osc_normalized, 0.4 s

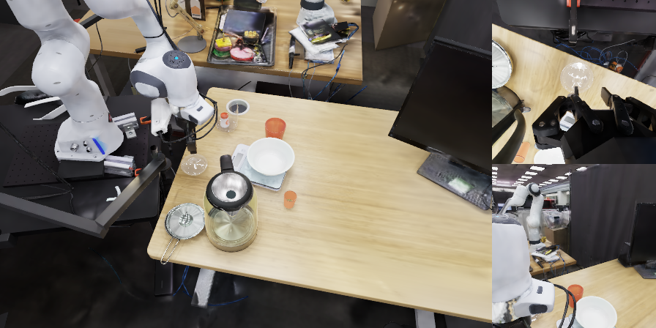R 310 -89 87, 1 1 -100, -3 100 1, 51. Camera 382 -863 974, 8 60 -79, 99 -13 1

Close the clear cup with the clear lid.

[-0.037, -0.056, -0.042, 0.000, 0.000, 0.000, -0.16]
